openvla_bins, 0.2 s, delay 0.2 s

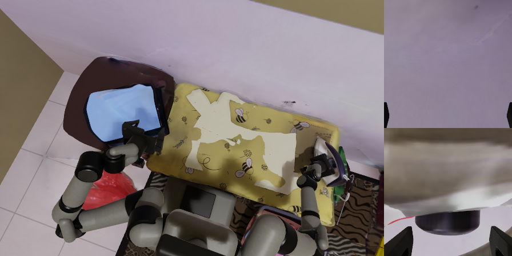R 695 177 1101, 85 -9 52, -30 -90 32, 57. L -143 -4 748, 22 -54 81, -95 -29 7, 89. Camera 1181, 0 -28 -96

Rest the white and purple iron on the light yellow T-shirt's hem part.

117 128 119 141 119 143 160 128 128 128 128 128 128 252
